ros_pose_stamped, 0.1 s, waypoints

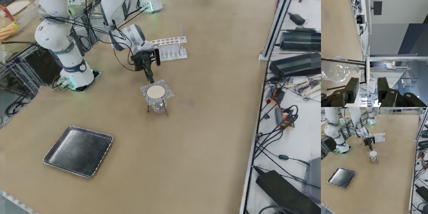R 491 18 133, 66 -75 -1, 1 0 100, 33. Camera 883 -588 737, -34 56 -75, 91 41 -11
pose: {position: {x: 0.4907, y: 0.0181, z: 0.1330}, orientation: {x: 0.665, y: 0.252, z: 0.244, w: 0.660}}
gripper: {position: 0.0326}

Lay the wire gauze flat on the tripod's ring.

pose: {position: {x: 0.4802, y: 0.0219, z: 0.1369}, orientation: {x: 0.672, y: 0.242, z: 0.241, w: 0.657}}
gripper: {position: 0.0321}
